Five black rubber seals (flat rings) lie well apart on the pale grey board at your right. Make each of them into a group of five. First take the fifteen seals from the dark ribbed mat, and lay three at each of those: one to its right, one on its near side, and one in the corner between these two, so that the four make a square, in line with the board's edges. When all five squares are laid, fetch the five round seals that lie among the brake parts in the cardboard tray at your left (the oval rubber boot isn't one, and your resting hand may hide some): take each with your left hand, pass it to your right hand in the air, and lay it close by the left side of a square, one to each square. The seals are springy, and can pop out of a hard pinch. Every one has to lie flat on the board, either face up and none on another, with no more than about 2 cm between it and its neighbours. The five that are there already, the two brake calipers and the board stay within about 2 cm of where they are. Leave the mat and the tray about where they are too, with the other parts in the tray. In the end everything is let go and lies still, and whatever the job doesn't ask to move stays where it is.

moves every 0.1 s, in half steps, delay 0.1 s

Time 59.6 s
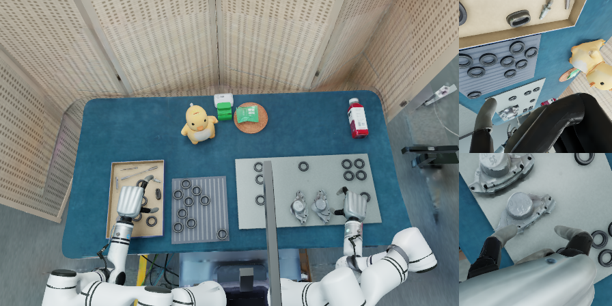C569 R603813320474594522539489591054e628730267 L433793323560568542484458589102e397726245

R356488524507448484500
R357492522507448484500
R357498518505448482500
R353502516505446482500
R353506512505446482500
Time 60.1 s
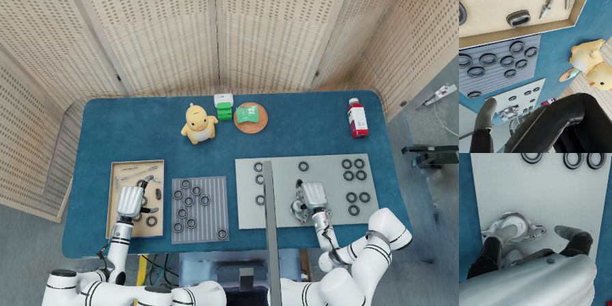C569 R567811326482597516491482598054e615733282 L433793323560568542484458589102e397726245

R355508510505446482500e433496552
R355510508505446482500e427490550
R355512506505448482500
R356516504505448482500
R354518502505446482500
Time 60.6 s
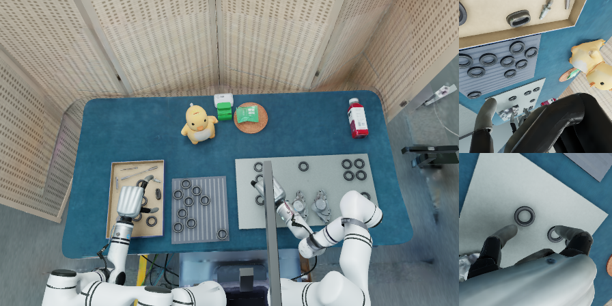C569 R527815328493599515440484578054e593731296 L433793323560568542484458589102e397726245

R356522498505446480500
R358524496505446480500
R362528494505448480500
R368532493505450482500
R390534490505460486500
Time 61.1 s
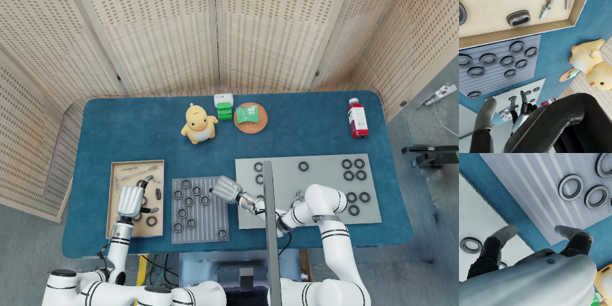C569 R491822327502598517409494542054e570728301 L433793323560568542484458589102e397726245

R414536491505468486500
R446532493502478492500
R470528496502486496500
R490518497
R496506498
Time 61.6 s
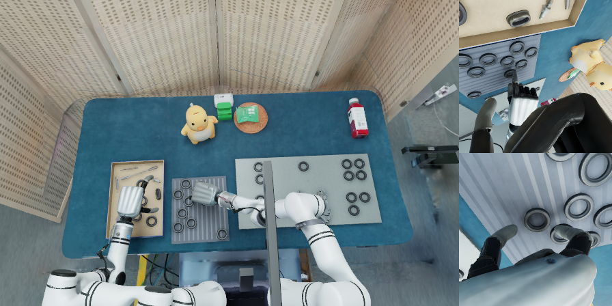C569 R479829326505598520403500526054e559732298 L433793323560568542484458589102e397726245

hold
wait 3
R498510500
R500522500
R502524498
R502518498
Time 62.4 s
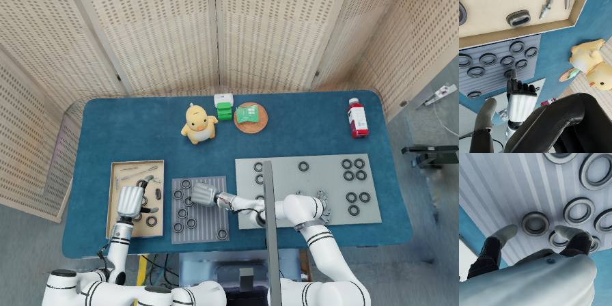C569 R479832326505598520403499526055e558735297 L433793323560568542484458589102e397726245

R500510500500500498490
R502506500500500498490
R500504500502500500489
R500504500502500500492
R502504500500500500494
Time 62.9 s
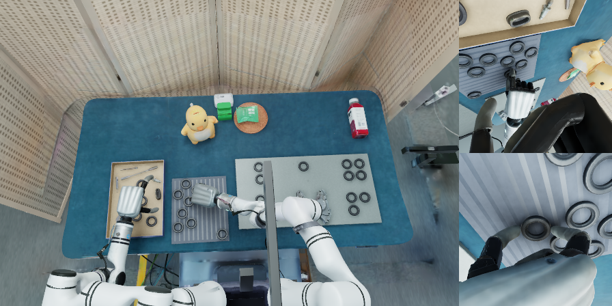C569 R478834326505598521403500526041e558737297 L433793323560568542484458589102e397726245

hold
R502494500
R500486500
R500458502
R500434504
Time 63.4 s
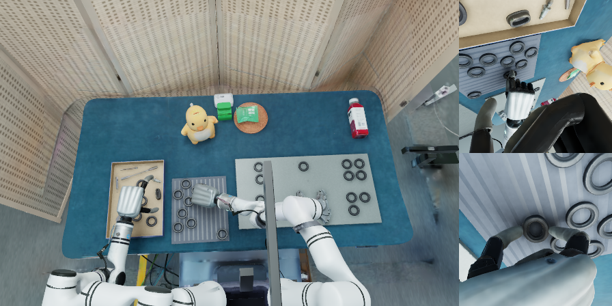C569 R479832325506598520403500525037e558735297 L433793323560568542484458589102e397726245

R498452506
R498482506
hold
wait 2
R518486509500508500500
R535474516500514500500
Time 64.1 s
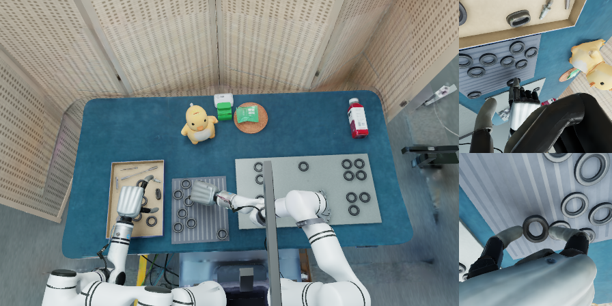C569 R480824326506598520404500527037e561727300 L433793323560568542484458589102e397726245

R572468534500530502500
R602468546500540500500
R627474549498548500500
R636474548500552502500
R644482542500552500500
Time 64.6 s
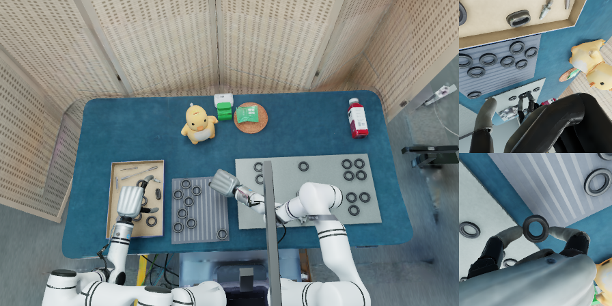C569 R506817336512598517419500558037e571719302 L433793323560568542484458589102e397726245

R644484536500552500500
R647486526500552500500
R647488520500552500500
R649490514500550500500
R650492508500550500500
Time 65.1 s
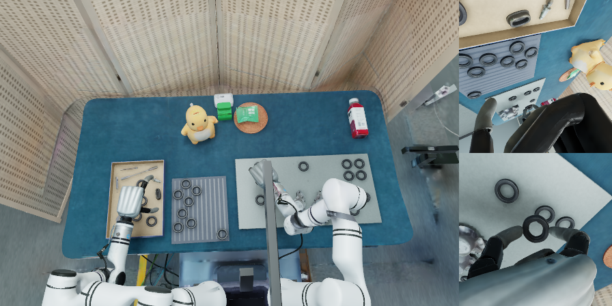C569 R543813342518598510453500588037e585716301 L433793323560568542484458589102e397726245

R650494499500550500500
R649496492500550500500
R649498484500550498500
R647500478500550498500
R646504470500548500500
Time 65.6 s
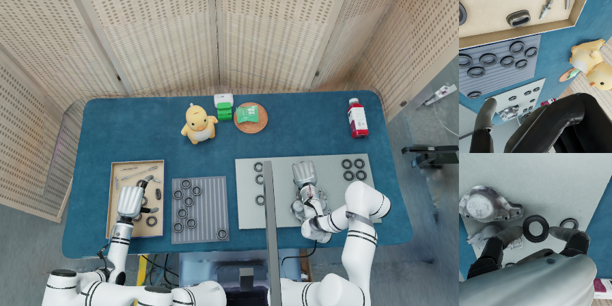C569 R580812340521598501496500600037e600716296 L433793323560568542484458589102e397726245

R646506466500548500500
R645508458500548498500
R643510454500548498500
R639516448500548498500
R637522446500546500500
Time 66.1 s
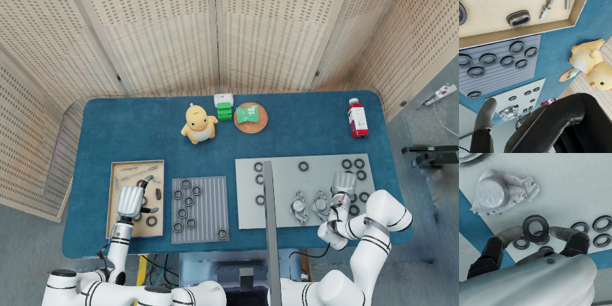C569 R617815329519598492538500593037e612718289 L433793323560568542484458589102e397726245

R628532441500544500500
R624540439500542498500
R589554449500532500500
R560564461500522500500
R525556479500510502500
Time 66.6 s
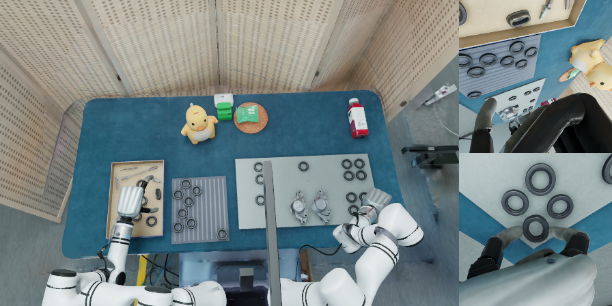C569 R643826317516598487565499576037e619724281 L433793323560568542484458589102e397726245

R507544490
R500526500500500500527
R500514498498500500527
R500504498500500500513
hold
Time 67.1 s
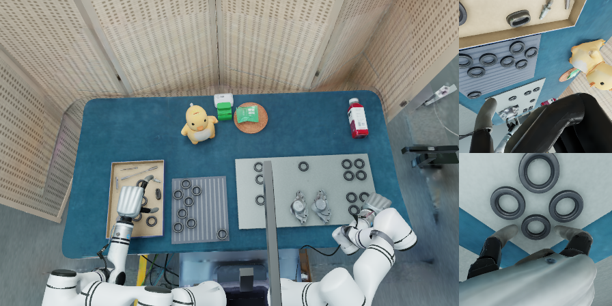C569 R644832316516598486566500575054e619730280 L433793323560568542484458589102e397726245

hold
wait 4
R500490500
R500478500
R491456512500496500500
R481444521500492502500
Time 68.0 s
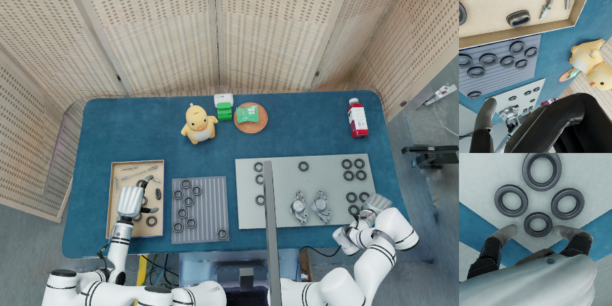C569 R643828315515598486565501576055e619727281 L433793323560568542484458589102e397726245

R445442547502482506500
R416446565500472508500
R388460574499464512500
R380468569501464512500
R370478559499462512500
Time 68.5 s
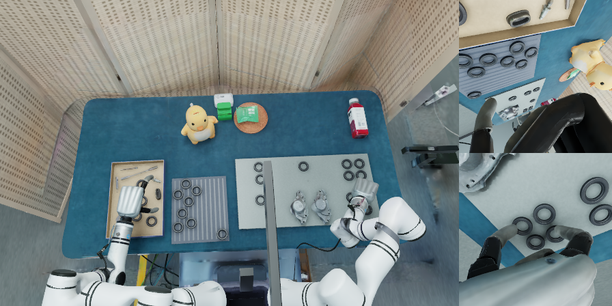C569 R625818328512599488547505588055e617715285 L433793323560568542484458589102e397726245

R369482553499460512500
R365486540499460514500
R362490532499460514500
R359494520499460514500
R355498510499458514500
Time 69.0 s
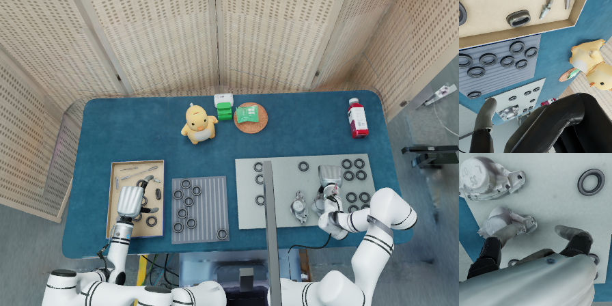C569 R587814339503599490510509599055e609712291 L433793323560568542484458589102e397726245

R356502494497458512500
R359502486497460512500
R359504472497460514500
R362506464499458514500
R365510450499458514500
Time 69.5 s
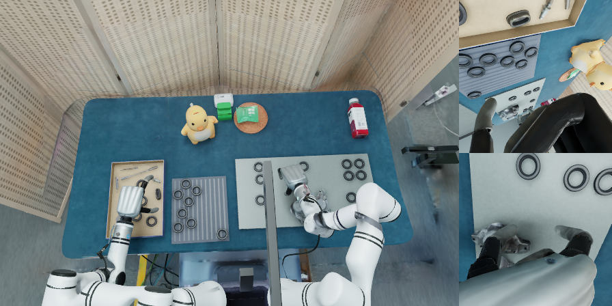C569 R551815334495599488472510596055e601715296 L433793323560568542484458589102e397726245

R369510444499460512500
R375514435497460512500
R380514427497460514500
R388518418499462512500
R393520410499462512500
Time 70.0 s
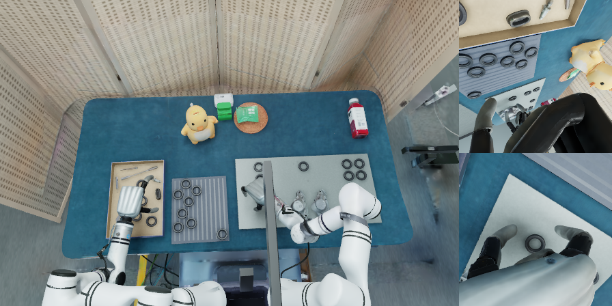C569 R520819317489598484440506580055e593725298 L433793323560568542484458589102e397726245

R401526406497464512500
R411530407497466510500
R431532418500472508500
R448530431500476508500
R470530458500486504500
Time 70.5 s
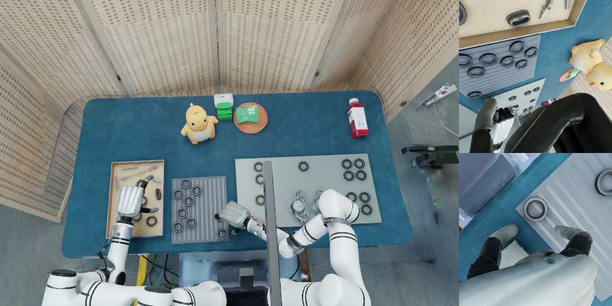C569 R499826295485597480420500560055e584737297 L433793323560568542484458589102e397726245

R483528477500492502500
R492516492
R500506498
hold
hold
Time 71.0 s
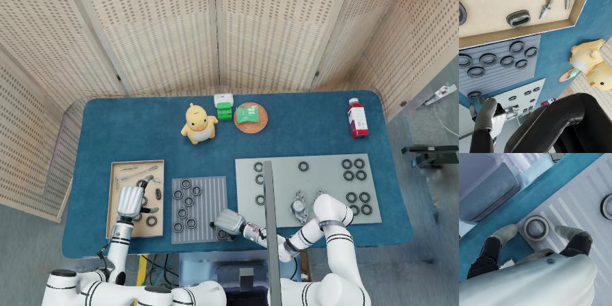C569 R497829292485597479418500557055e582742295 L433793323560568542484458589102e397726245

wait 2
R500512502
R500524500
R500524496
R498516496
R498510498500500500489
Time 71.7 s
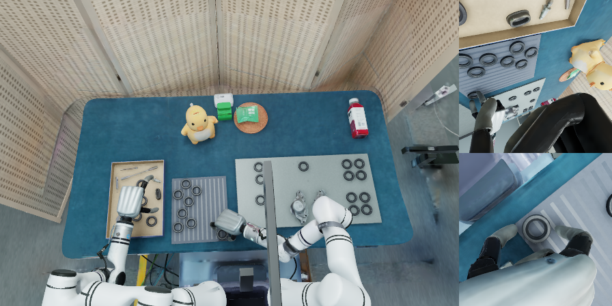C569 R497833293485597479418500558055e582744294 L433793323560568542484458589102e397726245

R498506498500500500489
R498504498500500500489
R498502498500500500493
R500502498500500500494
hold
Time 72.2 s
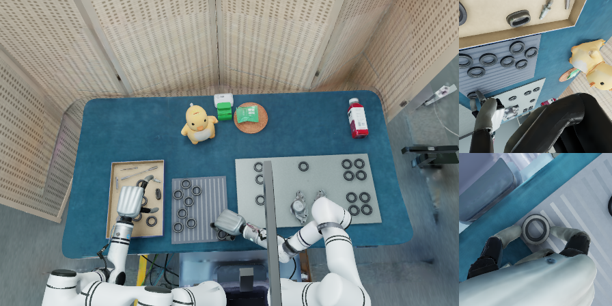C569 R497834292485597479418500558041e581745294 L433793323560568542484458589102e397726245

R500494498
R498486498
R498458502
R500434504
R500454506
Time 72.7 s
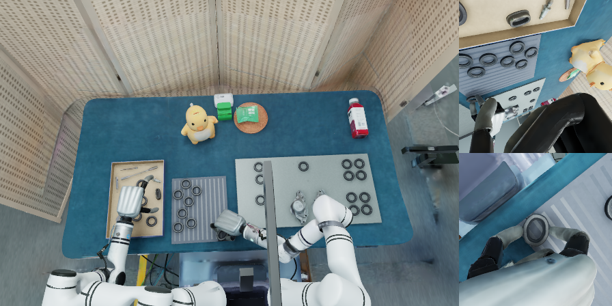C569 R497827292485597479418500557037e582742295 L433793323560568542484458589102e397726245

R500486504
hold
hold
hold
R513488511500504500500
R529476522500510500500
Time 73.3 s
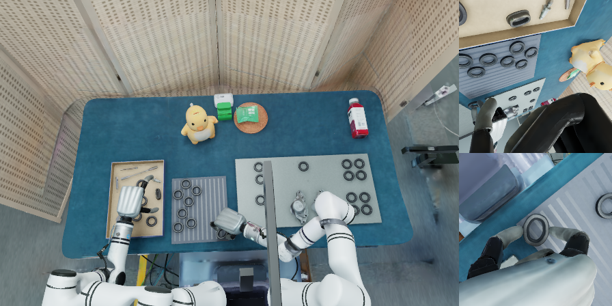C569 R498824292485597479419500558037e585738297 L433793323560568542484458589102e397726245

R563472548500522500500
R588474565500530500500
R610478578500536498500
R614480581500538500500
R618486583500540500500
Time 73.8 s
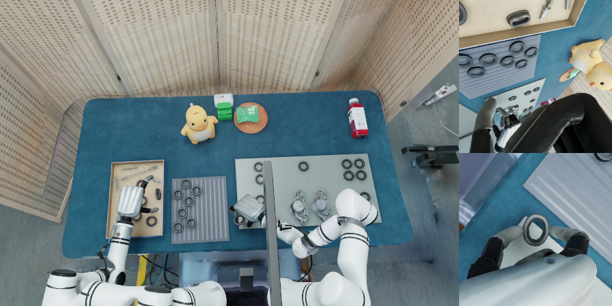C569 R520818308479596483437500577037e598730295 L433793323560568542484458589102e397726245

R619488583502540498500
R620490581502538498500
R619492583500538498500
R619496585500540498500
R619498583500540498500
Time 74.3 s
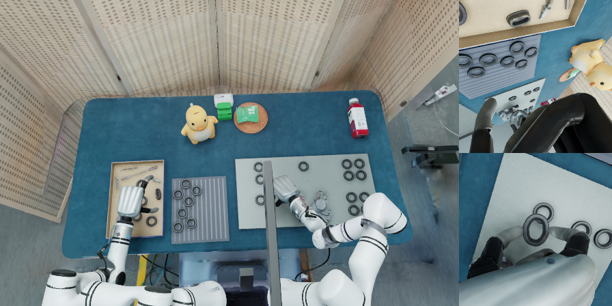C569 R549815330475596491468500595037e611723289 L433793323560568542484458589102e397726245

R620504581500538498500
R619506583502538498500
R618512581500538500500
R616516579500540500500
R612526576500538498500
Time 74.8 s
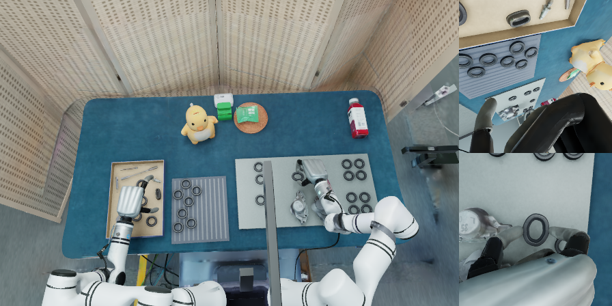C569 R580818351474597501502500600037e615721286 L433793323560568542484458589102e397726245

R602536572500534500500
R573552550498524500500
R550560533498518500500
R519554513498508502500
R506540502
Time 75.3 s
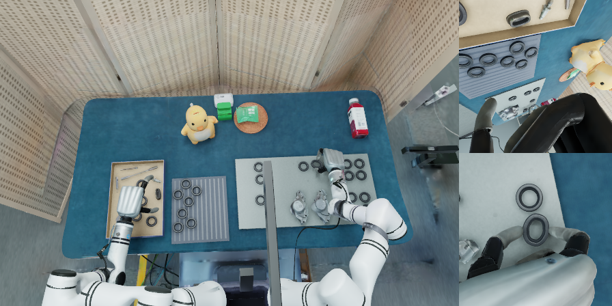C569 R597829363475597506523500597037e613730286 L433793323560568542484458589102e397726245

R498524498500500500527
R498514498500500500527
R500504500500500500513
R502502500500500500505
hold
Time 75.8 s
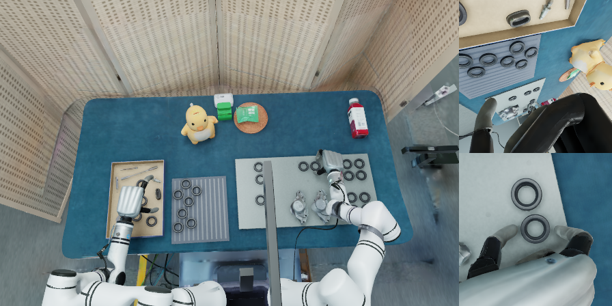C569 R597832363475597506522500597055e611734286 L433793323560568542484458589102e397726245

hold
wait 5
R500488500
R500476500
R478466495502492498500
R453464487504484496500
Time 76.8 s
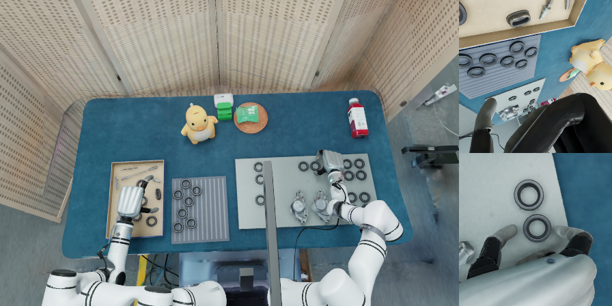C569 R596829362475597505521500598055e612731286 L433793323560568542484458589102e397726245

R412472471506470492500
R388476462509460488500
R368482454509456490500
R364486454509454490500
R363492450509452488500
